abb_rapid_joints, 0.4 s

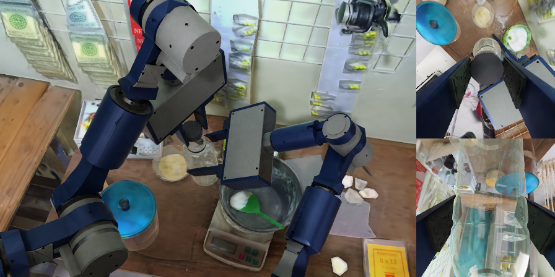R joints -67 127 112 -95 10 110 84, 449 18 283, 9 77 -63, -99 3 -10, 64. L joints -148 -140 109 -70 10 131 -95, 433 24 411, 10 -9 -99, 76 -63 14, 38. Camera 62 -47 1013, 51 6 -86, 11 -99 0
T_ROB_R: MoveAbsJ [-66.8,126.9,111.8,-95.4,10.3,109.8,83.8], vmax, fine, tool0;
T_ROB_R: g_MoveTo 63.9;
T_ROB_L: MoveAbsJ [-147.7,-139.7,109.2,-69.9,9.9,131.0,-94.7], vmax, fine, tool0;
T_ROB_L: g_MoveTo 38.0;

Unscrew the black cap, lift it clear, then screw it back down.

T_ROB_R: MoveAbsJ [-66.8,126.9,111.8,-95.4,10.3,109.8,83.6], vmax, fine, tool0;
T_ROB_R: g_MoveTo 23.3;
T_ROB_L: MoveAbsJ [-140.6,-137.8,114.3,-71.9,9.2,127.9,-93.1], vmax, fine, tool0;
T_ROB_L: g_MoveTo 0.0;
